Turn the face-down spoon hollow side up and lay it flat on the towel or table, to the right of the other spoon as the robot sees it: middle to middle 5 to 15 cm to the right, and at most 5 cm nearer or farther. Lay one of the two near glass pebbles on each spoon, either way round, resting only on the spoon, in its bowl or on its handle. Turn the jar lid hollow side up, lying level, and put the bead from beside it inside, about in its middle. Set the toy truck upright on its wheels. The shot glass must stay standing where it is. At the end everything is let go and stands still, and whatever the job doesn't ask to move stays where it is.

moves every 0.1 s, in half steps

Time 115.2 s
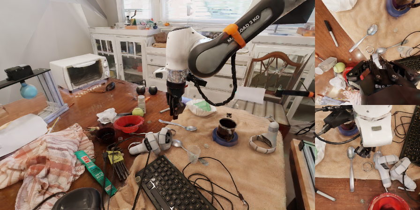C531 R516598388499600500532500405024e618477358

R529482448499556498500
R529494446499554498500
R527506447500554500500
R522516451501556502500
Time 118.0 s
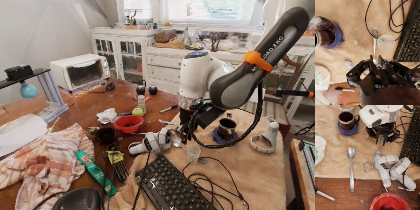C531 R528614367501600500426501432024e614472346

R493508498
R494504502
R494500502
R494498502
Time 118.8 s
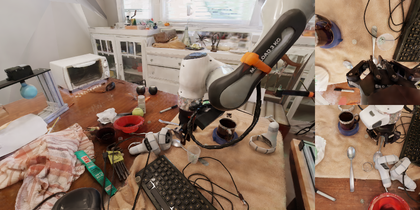C531 R527615367500600500426500432024e614473347

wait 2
R504520499
R504534499500496500500
R504546499
R501548502
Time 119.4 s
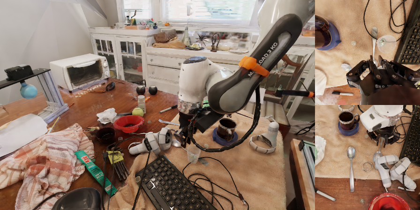C531 R528619365501600498427500432024e612475348

R500544506
R498534507
R497526508
R494522507
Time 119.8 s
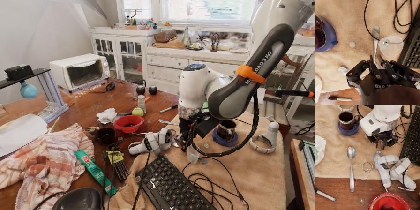C531 R528624365501600498427499431024e610477350

R494516507
R496516506
R496518506
R497514508
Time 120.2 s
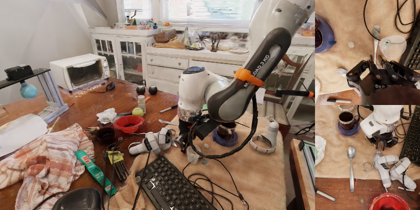C531 R528626365501600498427499431024e608478351

R497512508
R498512507
R498512505503498503476
R498512505503498501476
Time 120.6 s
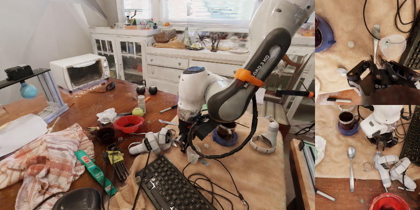C531 R528626365500600499427499431017e608479351

R500512506503498501478
R503512507504498500487
R505512507502500499495
R507512506
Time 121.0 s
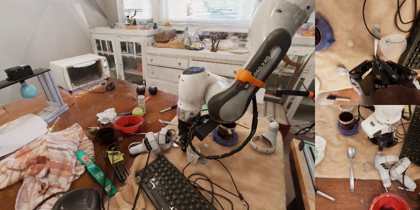C531 R527626366500600500428500431005e608479351

R506512504
R506512504
R506512504
R506512504
R506512504
R506512504
R506512504
R506512504
R506512504
R506512504
R506512504
R506512504
R506512504
R506512504
R506512504
R506512504
R506512504
R506512504
R506502504
R506492504
R514486510
R521480516
R529468521
R536456522
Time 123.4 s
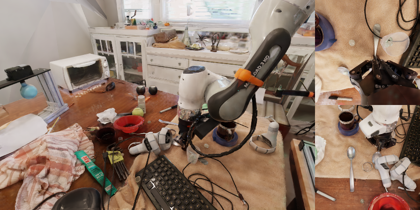C531 R528626368500600500427500432005e609478351

R544432520
R548410514
R563386491
R578372468501494497496
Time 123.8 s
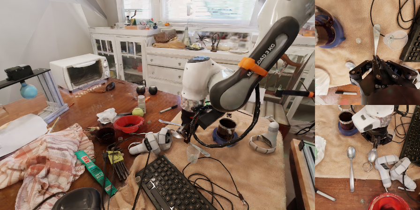C531 R530619372499600499426498433005e614475350

R595388446503490497496
R610410434503486497496
R619432431503484497496
R601454451503486497496
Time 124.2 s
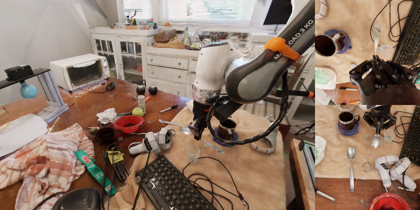C531 R540606362498600498429497430005e625464337

R591464446506482498496
R580470440506478500496
R576474424505474502496
R561476442506478504496
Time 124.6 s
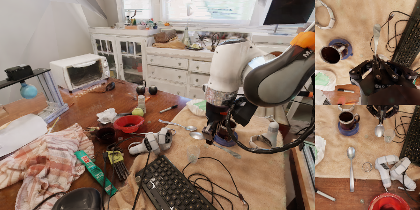C531 R548604353499600497435497424005e631460326

R556476438508478503496
R552476433508476505496
R551478421507472506496
R543480439508478505496
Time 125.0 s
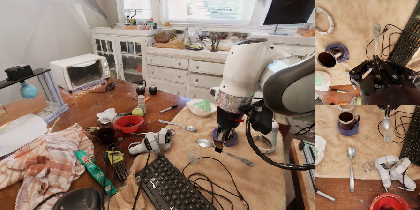C531 R551602343498600497442496419005e635459317

R545480438508478505496
R546480435508476505496
R549480426507472506496
R545484444508478505496
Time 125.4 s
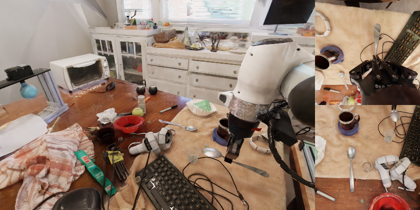C531 R555600330496600497452496412005e642458309

R544482442508478505496
R543482439509476507496
R545482427507474506496
R539486446507478506496
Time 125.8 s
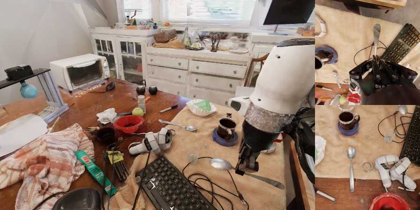C531 R558599319494600498461496408005e649458303

R525492448508478505496
R509498445508476505496
R497506430507474506496
R497506448506480504496
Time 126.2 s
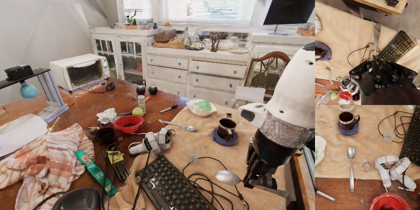C531 R558598309492600500472498404005e652459301

R491526450504480505496
R485546450504480505496
R480566443503478503496
R485582456503480501496
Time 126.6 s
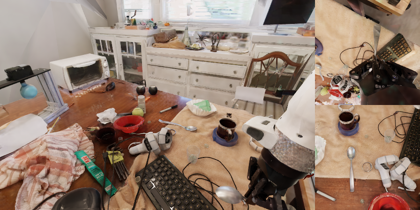C531 R556603301489599503484501401005e646459303

R489582472498484501496
R492576484496488500496
R493560488492492501496
R494550490491496499496e412522611
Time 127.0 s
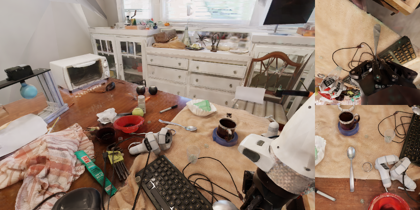C531 R555613299488599504491503400005e631460314

R496542491494498500496e426524592
R500538494
R502532493
R499524492
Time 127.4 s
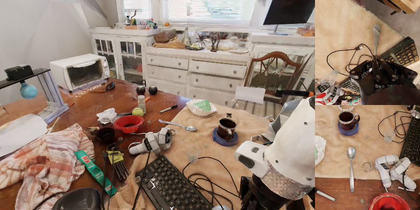C531 R555619299488599501492500400005e622463325

R498520494
R499516496
R498516501
R498512501
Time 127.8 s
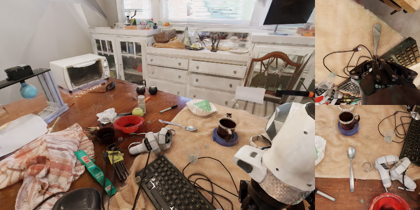C531 R555621298488599501491500400005e618465328

R498506501
R498502501500500500514
R501498502502500499514
R501498504502500499513
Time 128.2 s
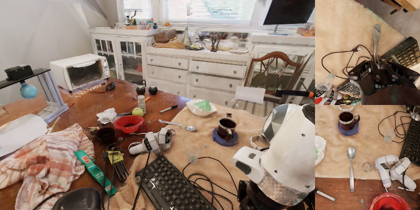C531 R555622298488599500491499400016e616466328

R503498503
R501498504
R501498504
R501498504
R501498504
R501498504
R501498504
R501498504
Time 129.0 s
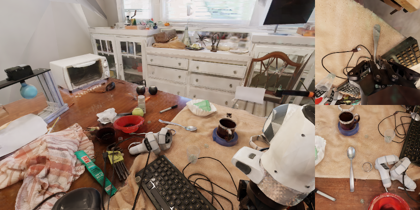C531 R555622298488599500491499400019e616466328

R501498504
R501496504
R500496504
R500496504
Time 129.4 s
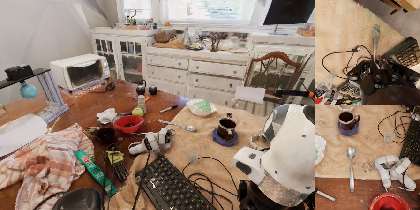C531 R555622298489599501491500400019e617466328

R501498504
R503500503
R504502500
R504502500
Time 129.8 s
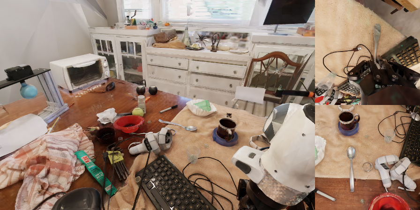C531 R555622298488599501491500400019e617465328

R504502500
R504502500
hold
hold
hold
